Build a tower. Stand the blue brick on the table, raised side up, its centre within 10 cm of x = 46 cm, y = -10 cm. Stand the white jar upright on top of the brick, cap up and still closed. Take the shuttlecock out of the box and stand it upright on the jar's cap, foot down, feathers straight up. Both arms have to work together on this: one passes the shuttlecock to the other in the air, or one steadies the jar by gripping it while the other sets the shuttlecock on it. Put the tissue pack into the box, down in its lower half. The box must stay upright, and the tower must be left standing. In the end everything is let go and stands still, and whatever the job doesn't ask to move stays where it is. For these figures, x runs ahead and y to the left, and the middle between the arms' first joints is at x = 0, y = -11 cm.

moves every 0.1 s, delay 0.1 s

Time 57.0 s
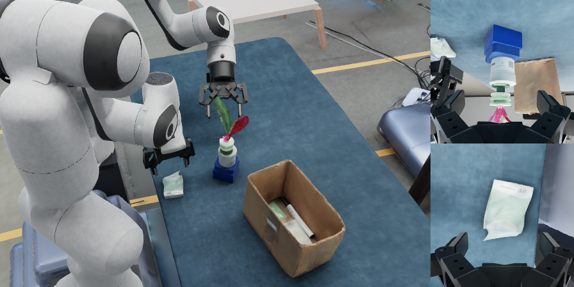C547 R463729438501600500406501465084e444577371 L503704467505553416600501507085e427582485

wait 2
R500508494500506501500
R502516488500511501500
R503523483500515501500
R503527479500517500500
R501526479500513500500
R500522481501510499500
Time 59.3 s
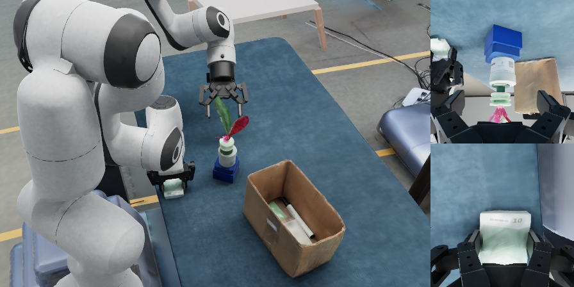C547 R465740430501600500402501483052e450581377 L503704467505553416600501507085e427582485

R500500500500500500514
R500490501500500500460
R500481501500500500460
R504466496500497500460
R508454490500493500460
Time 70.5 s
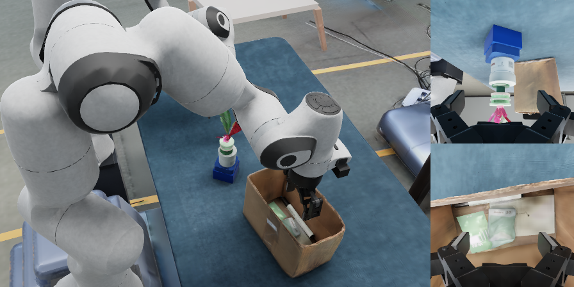C547 R547705394500600501532501405082e456577358 L503704467506553416600501507085e427582485

R492443496
R493466495497502500500
R494484494496502500500
R494497494495502500500
R494502494495501500500
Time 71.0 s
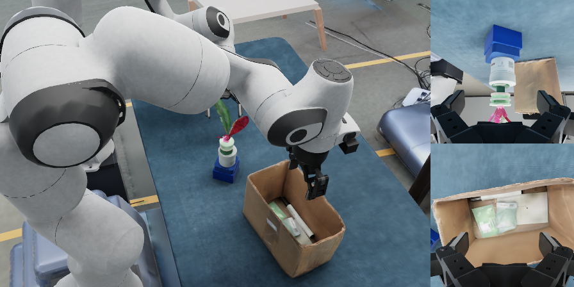C547 R546687394500600505532504405083e448575345 L503704467506553416600501507085e427582485

R495503494495501500500
R495503494495502500500
R495502496496502500500
R496502497
R497501498
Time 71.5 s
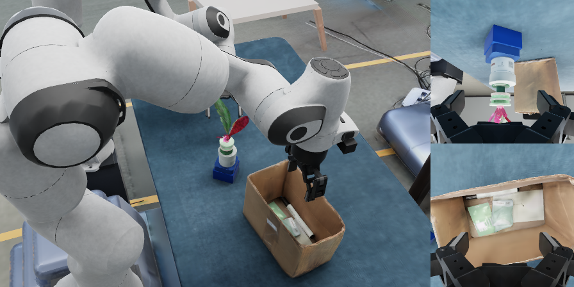C547 R546688393500600500531500405083e448575345 L503704467506553416600501507085e427582485

R498500498
R499499498
hold
hold
R499498501
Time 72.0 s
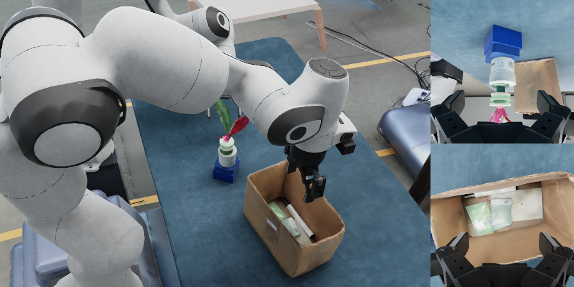C547 R545688393500600499530499405083e448575345 L503704467506553416600501507085e427582485

R499499501
hold
hold
hold
hold
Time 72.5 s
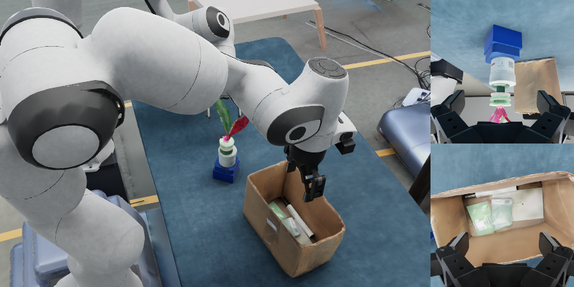C547 R545688393500600500531500405083e448575345 L503704467506553416600501507085e427582485

hold
hold
hold
hold
hold
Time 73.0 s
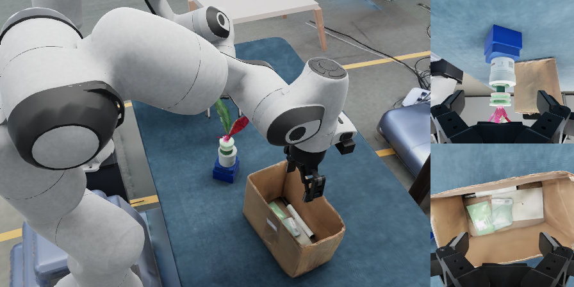C547 R545688393500600500531500405083e448575345 L503704467506553416600501507085e427582485

hold
hold
hold
hold
hold
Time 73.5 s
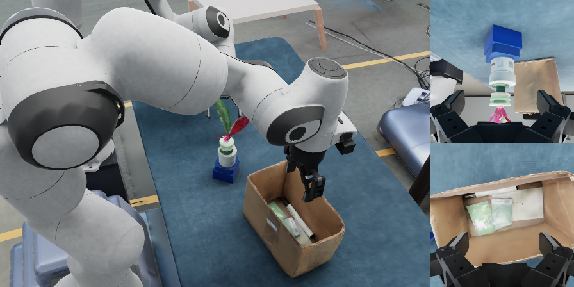C547 R545688393500600500531500405083e448575345 L503704467506553416600501507085e427582485

done
